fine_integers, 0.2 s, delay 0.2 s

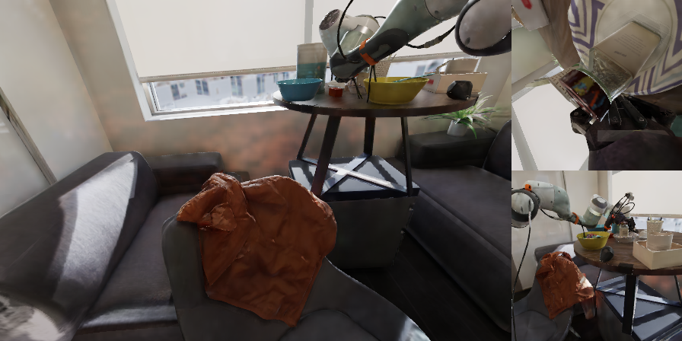R 838 -342 44, 23 -77 -60, 42 63 -65, 0. Camera 177 522 148, 78 -41 -47, -49 -87 -6
83791,-34222,4368,4182,24641,-11279,0

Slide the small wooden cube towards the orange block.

84468,-34471,3766,3980,24628,-11068,0
